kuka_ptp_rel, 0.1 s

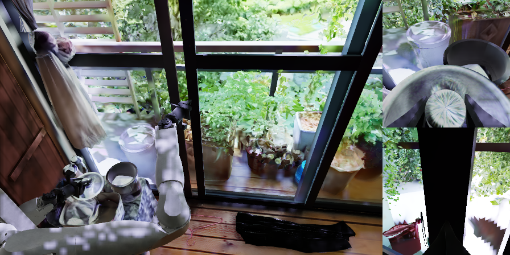R joints -67 -67 66 84 99 1 38, 818 -531 914, 93 -36 0, 36 93 0, 0. L joints 5 27 -44 -119 36 32 -38, 514 5 588, 88 -26 -39, -29 -96 -1, 40. Camera -215 -782 1713, 72 18 -67, 18 -98 -7

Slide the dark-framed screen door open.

R: PTP_REL {A1 -0.09, A2 0.78, A3 -0.03, A4 -0.53, A5 0.34, A6 0.02, A7 0.15}
L: PTP_REL {A1 1.91, A2 -2.00, A3 -0.61, A4 2.84, A5 -0.25, A6 -0.09, A7 0.30}
L: GRIP(0.0)
